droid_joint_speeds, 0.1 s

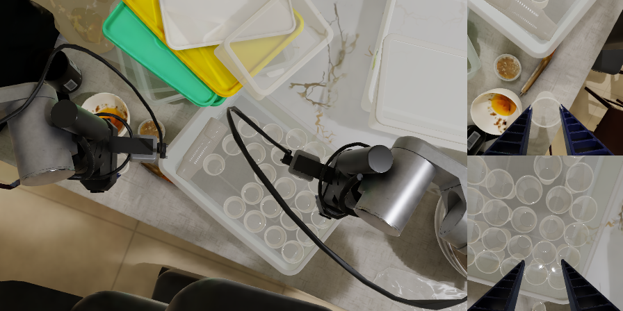R joints -63 -62 62 -120 -75 74 -101, 315 -125 87, 4 25 -97, 99 -13 1, 54. L joints -35 91 -39 -136 82 70 106, 247 257 114, 3 -16 -99, -96 -27 1, 40. Camera 191 19 965, 15 4 -99, 26 -96 0

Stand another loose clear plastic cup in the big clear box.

[0.36, -0.47, -0.26, -0.19, -0.02, 0.27, -0.01, 0.47, -0.59, -1.30, -0.12, 0.14, -0.39, 1.03, -0.61, 0.66]
